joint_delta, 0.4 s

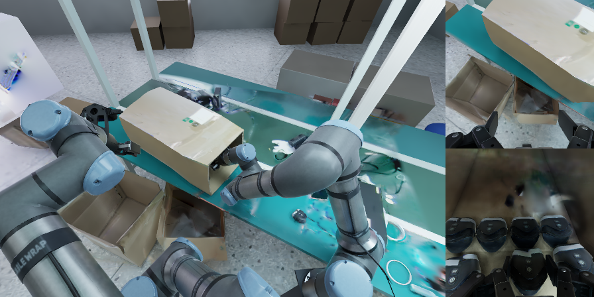R joints -48 -125 -113 7 93 -6, 605 73 39, 45 46 -76, 74 -67 3, 54. L joints -45 -53 -111 -86 71 41, 372 364 408, 46 -1 -89, 0 -100 1, 87. Camera -76 66 926, 66 -4 -75, -7 -100 -1

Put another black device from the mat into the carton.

R524509482504548513485
